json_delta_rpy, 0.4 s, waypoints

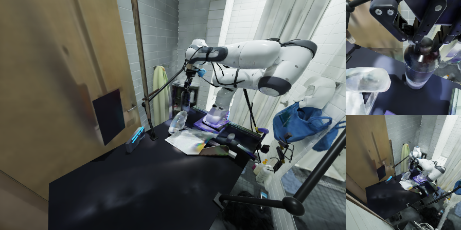R 257 138 253, 14 8 -99, 37 -93 -2, 25. Camera -284 811 568, 60 -58 -55, -69 -72 0

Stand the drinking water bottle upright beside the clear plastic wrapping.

{"arm": {"position": {"x": 2.1, "y": -0.3, "z": -7.5}, "rotation": {"roll": -0.6, "pitch": -1.7, "yaw": 2.1}, "grip": 0.00}}
